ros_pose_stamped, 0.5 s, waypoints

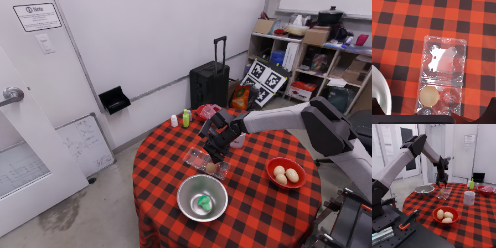R 554 34 111, 47 18 -86, 39 -92 2, 52. Camera 227 494 761, 58 -51 -63, -69 -72 -5
pose: {position: {x: 0.5542, y: 0.0336, z: 0.1113}, orientation: {x: -0.945, y: -0.195, z: -0.259, w: 0.043}}
gripper: {position: 0.0524}

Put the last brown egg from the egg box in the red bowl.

pose: {position: {x: 0.5675, y: 0.0483, z: 0.0518}, orientation: {x: -0.943, y: -0.215, z: -0.246, w: 0.060}}
gripper: {position: 0.0530}
